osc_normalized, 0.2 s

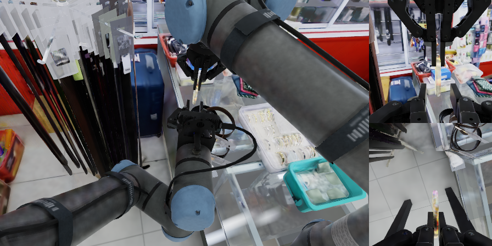R 511 -201 550, -7 2 -100, -31 -95 0, 7. L 458 -183 523, 94 -30 -18, -30 -95 0, 31. Camera 81 -5 972, 57 -24 -79, -24 -96 12

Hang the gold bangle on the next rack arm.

[0.000, -0.002, 0.004, 0.000, 0.000, 0.000, 1.00, 0.061, -0.021, 0.005, 0.000, 0.000, 0.000, 0.27]
